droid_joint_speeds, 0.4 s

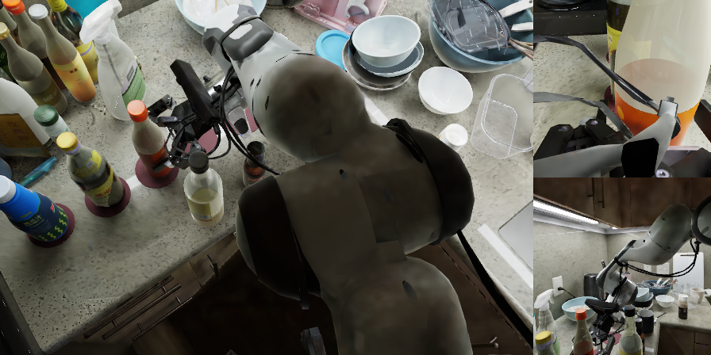R joints 21 46 -8 -92 70 93 40, 521 367 88, -45 82 -36, 88 48 -1, 80. Camera 156 201 853, 37 -8 -92, -4 -100 7

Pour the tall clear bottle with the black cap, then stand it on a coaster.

[-0.09, -0.29, -0.12, -0.24, 0.05, -0.02, 0.07, 0.10]
